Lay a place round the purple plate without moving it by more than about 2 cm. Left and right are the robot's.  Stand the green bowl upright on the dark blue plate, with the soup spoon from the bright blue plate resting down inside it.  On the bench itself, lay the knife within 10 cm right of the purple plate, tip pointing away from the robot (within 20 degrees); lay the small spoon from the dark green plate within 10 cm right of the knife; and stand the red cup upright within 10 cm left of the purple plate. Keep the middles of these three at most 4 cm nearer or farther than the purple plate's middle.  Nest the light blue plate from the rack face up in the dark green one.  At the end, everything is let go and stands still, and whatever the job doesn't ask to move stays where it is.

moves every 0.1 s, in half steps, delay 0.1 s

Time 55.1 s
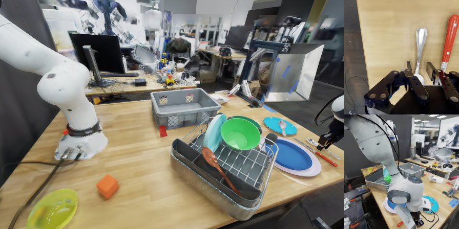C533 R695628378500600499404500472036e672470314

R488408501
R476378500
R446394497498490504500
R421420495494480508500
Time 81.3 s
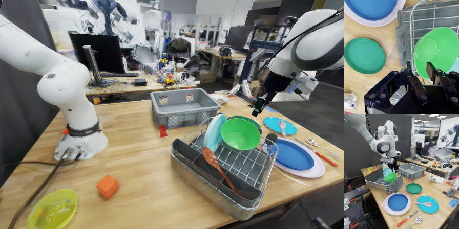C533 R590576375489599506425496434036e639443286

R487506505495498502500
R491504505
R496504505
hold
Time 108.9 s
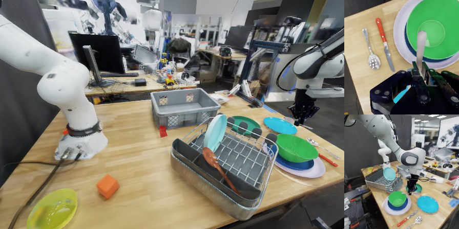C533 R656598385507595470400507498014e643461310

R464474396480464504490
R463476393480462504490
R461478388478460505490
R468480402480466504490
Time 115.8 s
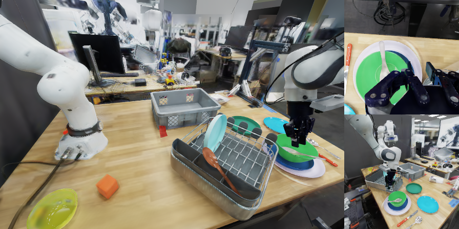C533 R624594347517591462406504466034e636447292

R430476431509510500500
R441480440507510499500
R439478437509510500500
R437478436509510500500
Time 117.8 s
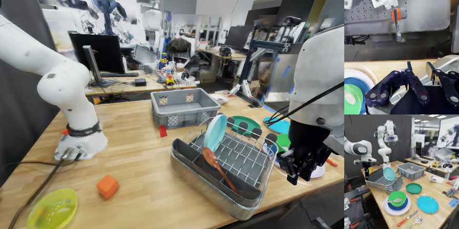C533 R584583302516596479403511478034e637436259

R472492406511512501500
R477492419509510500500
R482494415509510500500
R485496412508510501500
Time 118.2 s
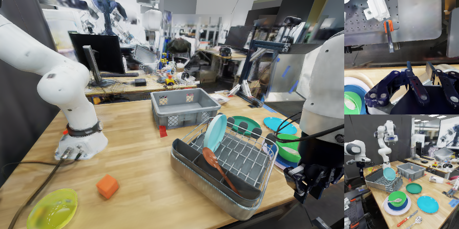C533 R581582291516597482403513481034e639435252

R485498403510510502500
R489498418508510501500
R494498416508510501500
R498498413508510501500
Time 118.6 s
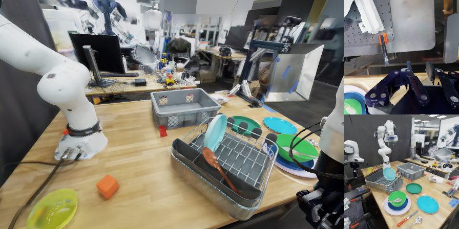C533 R579582278516598486402513484034e642434246

R498500403508510501500
R501500417508508501500
R506502415508508501500
R508504414508510501500
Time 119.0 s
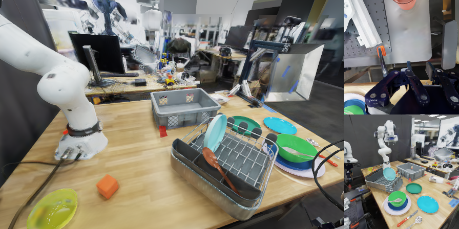C533 R579583266516598489402514486034e646435241

R511506404508510501500
R509504418508508501500
R511506417508508501500
R513506414508508501500
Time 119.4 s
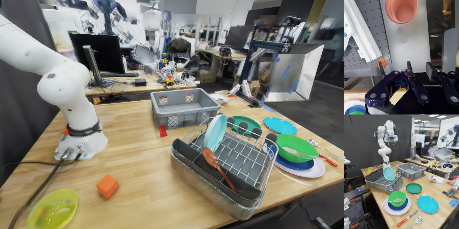C533 R580584254516598493402515489034e650435236

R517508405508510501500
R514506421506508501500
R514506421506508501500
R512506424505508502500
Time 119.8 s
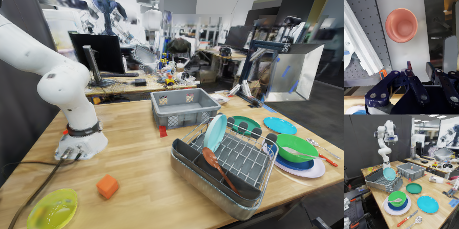C533 R582585243516599496402516492034e653436233

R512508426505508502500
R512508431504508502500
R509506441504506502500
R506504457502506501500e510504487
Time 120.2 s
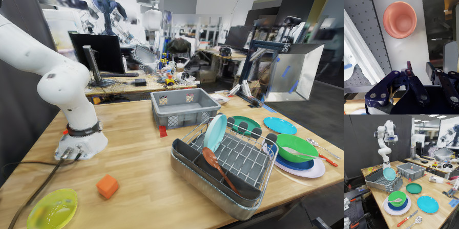C533 R584586234516599499401516494034e655436231

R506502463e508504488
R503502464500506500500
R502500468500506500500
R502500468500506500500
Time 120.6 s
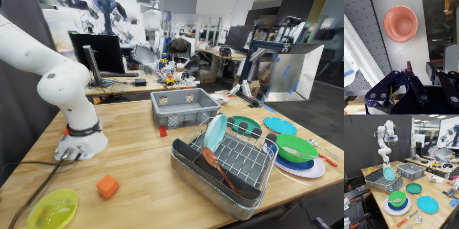C533 R585587231516599501401516495034e656437230

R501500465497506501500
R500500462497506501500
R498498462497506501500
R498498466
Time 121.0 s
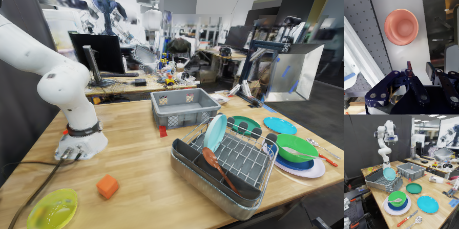C533 R586587229516599502401516496034e657437229

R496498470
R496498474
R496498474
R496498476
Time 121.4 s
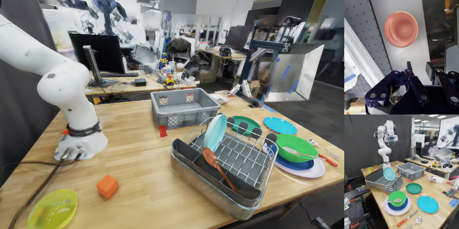C533 R586587228516599502401516496034e657437229

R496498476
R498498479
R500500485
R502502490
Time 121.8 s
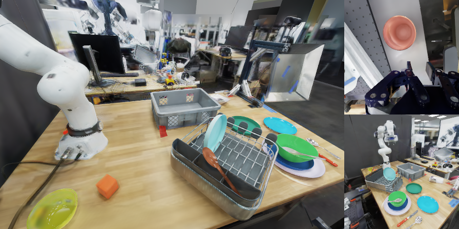C533 R585587226515599501401515497034e657437229

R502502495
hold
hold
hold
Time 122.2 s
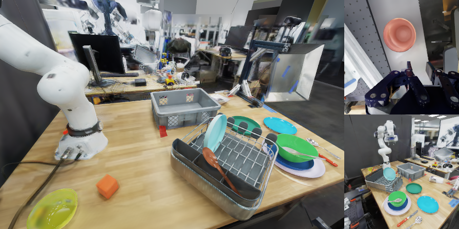C533 R585587225515599500401515498034e657437229

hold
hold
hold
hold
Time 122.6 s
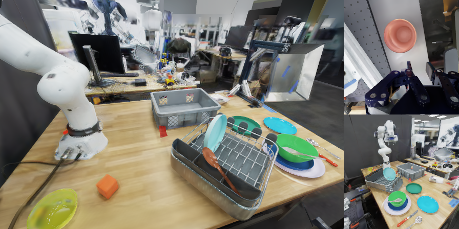C533 R585587225516599500401516498034e656437229

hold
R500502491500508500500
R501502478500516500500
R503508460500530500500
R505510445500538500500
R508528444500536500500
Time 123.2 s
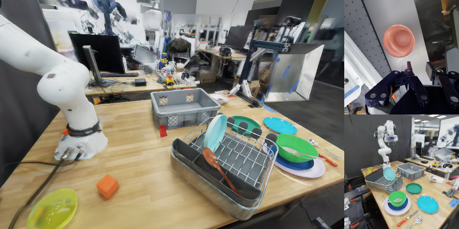C533 R586587221516599498402516510034e655437229

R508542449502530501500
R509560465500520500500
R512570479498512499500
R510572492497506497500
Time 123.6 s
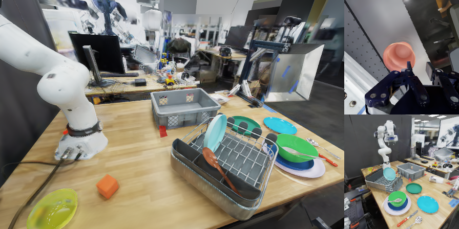C533 R587593214513599498403514522034e646436232

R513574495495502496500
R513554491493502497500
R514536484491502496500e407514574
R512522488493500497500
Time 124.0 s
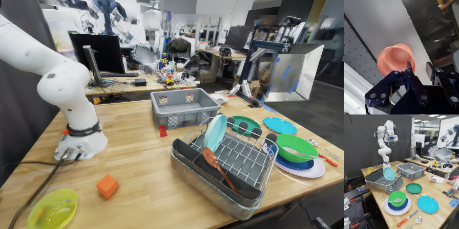C533 R588601214515599498404515524034e630437241

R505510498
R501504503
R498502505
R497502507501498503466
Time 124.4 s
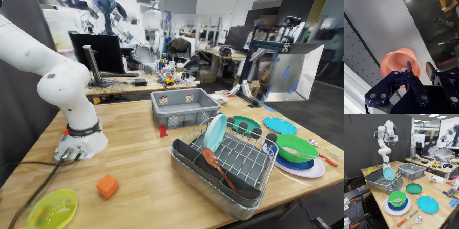C533 R589602213516599496404516524034e625438245

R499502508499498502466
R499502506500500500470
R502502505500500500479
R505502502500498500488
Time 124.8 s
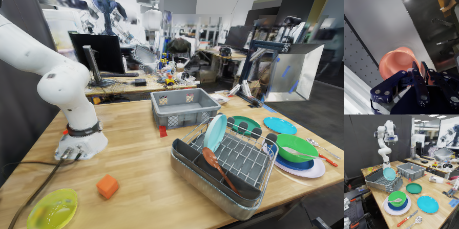C533 R588602214515599496404516523006e625438246

R504502502500500500494
R504502502500500500494
R504502502500500500494
R504502502
R504502502
R504502502
R504502502
R503486503
R503470503
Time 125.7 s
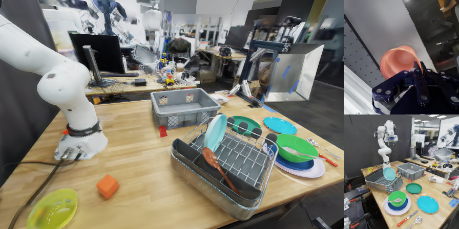C533 R588602213515599496404516524005e627438244

R500446513e664490366
R497426525505496502495e709498349
R491416529509492504496e716508359
R483412523509492509496
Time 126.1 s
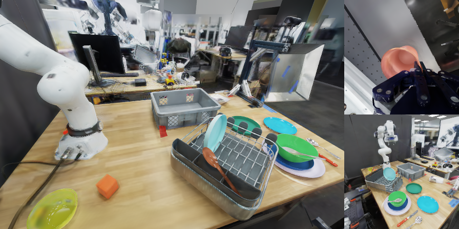C533 R589597215519598493406521526004e638437235

R483432514507492510496
R490456507503494508496
R498474499
R505486494
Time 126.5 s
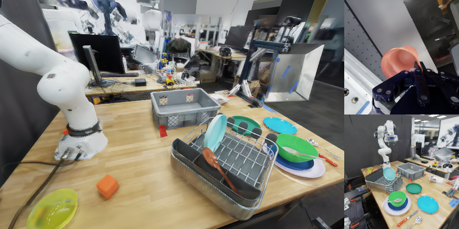C533 R586589218515599498404515524004e655438225

R509492491
R509492491
R508494493
R504494495
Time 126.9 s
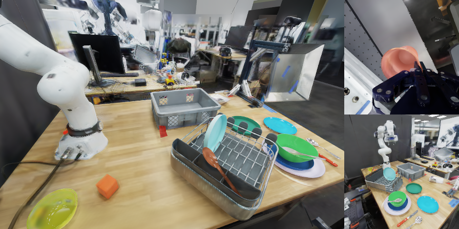C533 R587589217516599496404516523004e657438225

R503496499
hold
hold
hold
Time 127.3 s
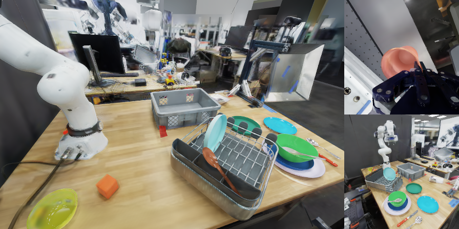C533 R587588217515599497404515523004e659439224

hold
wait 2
R493498515499492497496
R487496529497482497496
R478490554498468495496
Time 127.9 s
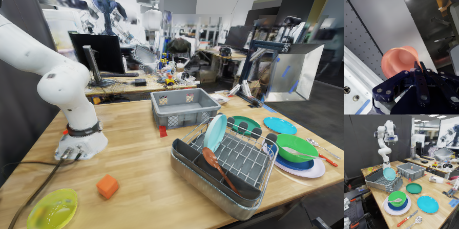C533 R587588218515599496403515520004e659439224

R468486575500458491496
R465484587498450490496
R460482587498448490496
R466484584496446489496
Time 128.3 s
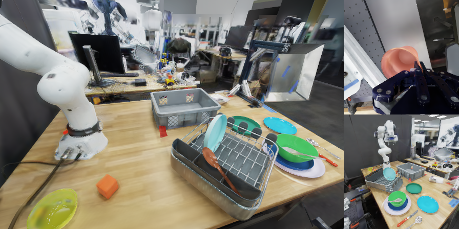C533 R583585230518598500402518498004e656438225

R470486581497444488496
R478488582497444488496
R482490584496444489496
R491492588494444493496
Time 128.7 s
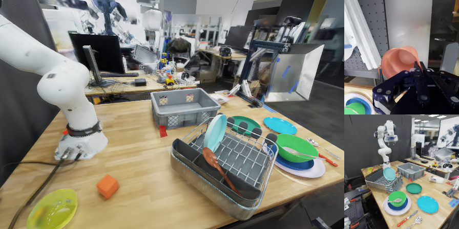C533 R581583243521598505407522471004e652437227

R497492593495446498496
R500496572496460498496
R509498577499460502496
R516498586499456506496e514504489
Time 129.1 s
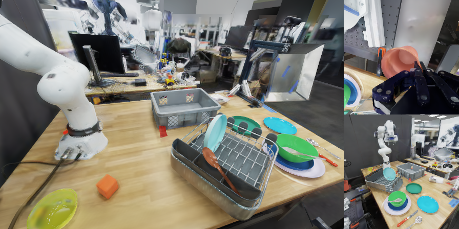C533 R581582254522597505416522450004e651437229

R514498576501462507496
R522496587503460508496
R526496593503458508496
R524496583504462506496
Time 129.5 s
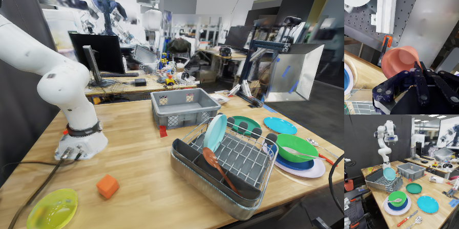C533 R584582264518598505427517434004e653437229

R527496589503460508496
R529496595503456508496
R524498581506462507496
R531498587504460506496
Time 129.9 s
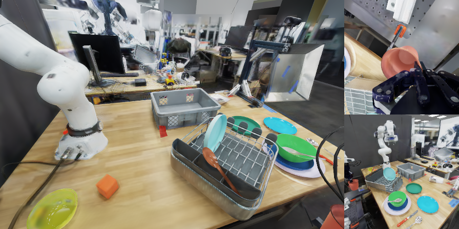C533 R589582274514599506441513421004e654437227

R534500590503456508496e436574328
R526498578505464509496e434576327
R535500588507458508496e417584330
R550500602509450504496e409576366
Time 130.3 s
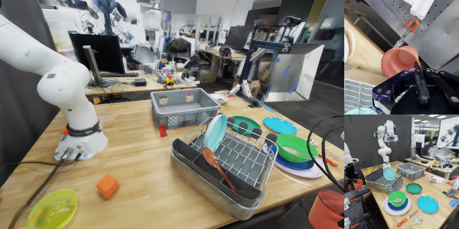C533 R591583282508600504454507411004e649441217

R546498587512460499496
R549498586508458497496
R545502580503454497496
R547508581499448497496
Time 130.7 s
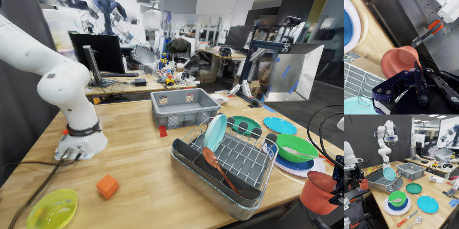C533 R598582294505600508476509403004e639447207

R548512588498446499496
R547518585496446500496
R546522582494446499496
R543526579494444499496
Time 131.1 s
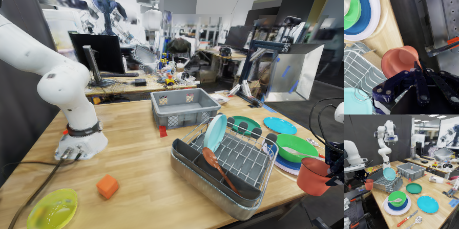C533 R607583306504600509503509400004e633444215

R540528577493444501496
R530530575493444501496
R526532573492444503496
R519540570496444505496
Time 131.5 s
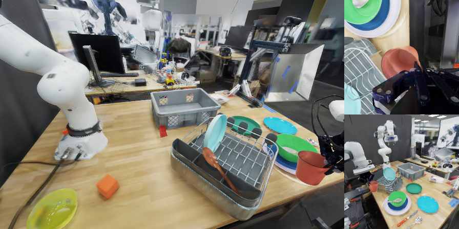C533 R615586315504600507530505405004e631438233

R515546568500444509496
R509558561506444511496
R504568554511446514496
R496576547512448517496
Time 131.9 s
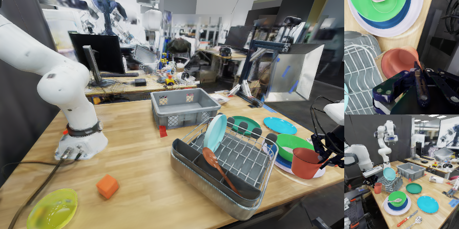C533 R620591324500600510555508417004e635436254

R493580539512450517496
R489576528510460516496
R486570522509470515496
R477562516507482514496
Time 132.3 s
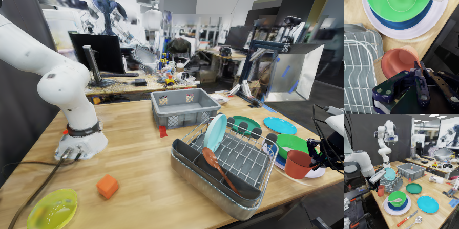C533 R623601327493599514571515431004e643439277

R472550518508490512496
R471542520508494512496
R471530520507496510496
R474526519507496510496
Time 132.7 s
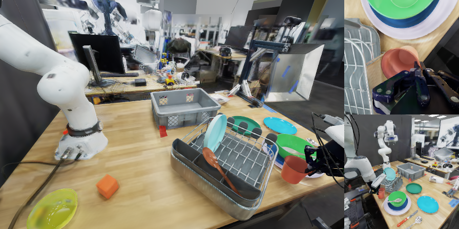C533 R623607327489598515573518434004e648445291

R476522520507496508496
R477522521509496509496
R478522519509498509496
R478520519507498508496
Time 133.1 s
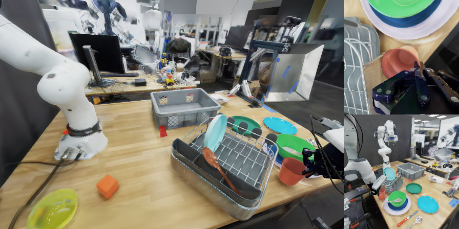C533 R622610327488598516573520434004e650449296

R477516516506498507496
R476510518506498507496
R478504519506498505496
R478500519506498505496
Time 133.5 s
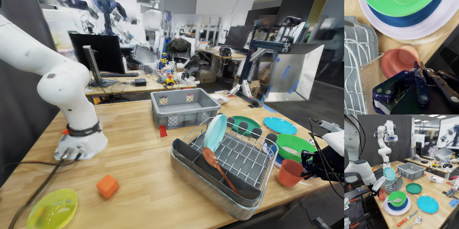C533 R622612327487598516572520434004e652451300

R478498519506498505496
R478498519506498505496
R483500514506498505496
R488502508
